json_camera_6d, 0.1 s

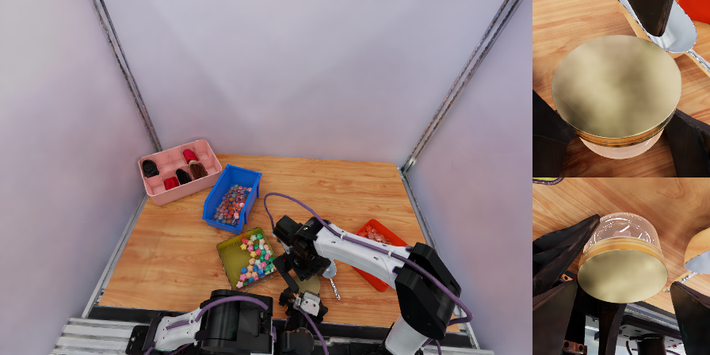R 122 314 758, -2 63 77, 83 -42 37, 91. L 122 360 790, 36 -64 68, 93 31 -20, 82. Camera 849, 2 -66 -75
{"right": {"position": [0.122, 0.314, 0.758], "rotation": [-0.558, -0.648, 0.518, 0.830, -0.422, 0.365], "gripper": 0.091}, "left": {"position": [0.122, 0.360, 0.790], "rotation": [0.080, -0.703, -0.707, 0.930, 0.307, -0.201], "gripper": 0.082}}

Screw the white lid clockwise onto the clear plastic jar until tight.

{"right": {"position": [0.120, 0.304, 0.750], "rotation": [-0.586, -0.640, 0.497, 0.810, -0.435, 0.394], "gripper": 0.091}, "left": {"position": [0.122, 0.360, 0.790], "rotation": [0.079, -0.703, -0.707, 0.930, 0.307, -0.201], "gripper": 0.050}}
